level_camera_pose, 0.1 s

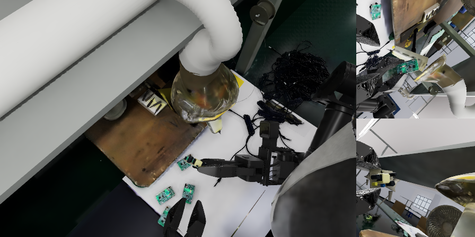R 53 631 139, -96 -28 -6, -28 85 44, 33. L 31 661 58, 33 7 94, 66 -73 -18, 49. Camera 855, 0 92 40, 100 0 0
R513658285404472494472585544033 L508665264533507594566427482049

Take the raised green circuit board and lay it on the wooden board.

R509660286402478495479583552001 L502669262535525590578439487049
